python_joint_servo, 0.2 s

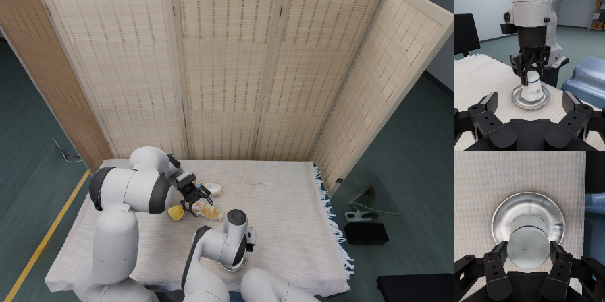R joints -25 -51 81 -173 76 127 32, 228 -108 87, -1 1 -100, -100 5 1, 55. L joints -24 28 20 -118 -52 78 113, 374 27 179, -67 -68 -30, -71 71 0, 85. Camera -125 -69 1141, 67 0 -74, 3 -100 3
right.servo_j([-0.430, -0.890, 1.417, -3.018, 1.330, 2.219, 0.550])
right.gripper.move(0.055)
left.servo_j([-0.413, 0.488, 0.353, -2.059, -0.915, 1.366, 1.970])
left.gripper.move(0.085)

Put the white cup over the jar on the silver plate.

right.servo_j([-0.412, -0.901, 1.415, -3.025, 1.328, 2.221, 0.563])
right.gripper.move(0.080)
